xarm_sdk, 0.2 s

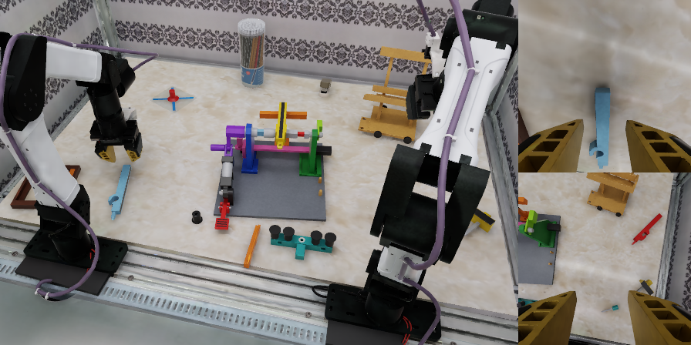R 253 -335 280, 53 6 -84, 22 -97 7, 47. L 237 306 54, 1 -1 -100, 26 -97 1, 38. Camera -433 -181 755, 69 17 -70, 23 -97 -1
right.set_servo_cartesian([253.1, -335.4, 279.5, 175.5, -32.1, 14.9])
right.set_gripper_position(432)
left.set_servo_cartesian([237.4, 306.2, 53.9, 179.4, -0.4, 15.1])
left.set_gripper_position(351)

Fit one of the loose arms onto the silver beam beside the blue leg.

right.set_servo_cartesian([234.9, -335.9, 248.6, 180.0, -24.5, 10.2])
right.set_gripper_position(436)
left.set_servo_cartesian([234.7, 307.6, 53.8, 179.8, -0.1, 15.2])
left.set_gripper_position(358)
